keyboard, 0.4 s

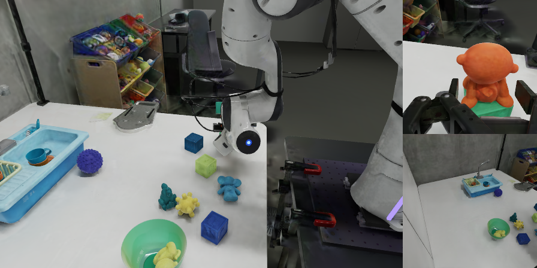R 108 566 943, -7 38 92, 100 6 5, 71. Camera 646, 0 54 84, 100 0 0

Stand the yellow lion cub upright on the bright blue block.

> a8 r23 s37 k3 l2 x1
